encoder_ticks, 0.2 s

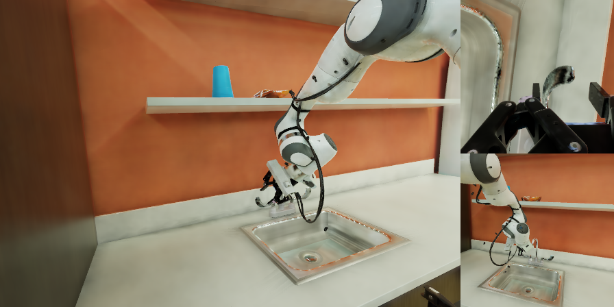R joints -5 33 5 -108 106 163 -31, 728 1 121, 67 31 -67, 66 15 74, 54. Camera -53 453 421, 92 -36 -13, -37 -93 -5
1991,2424,2110,824,3257,3903,1698,54

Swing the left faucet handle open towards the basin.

2012,2521,2108,926,3259,3923,1704,54
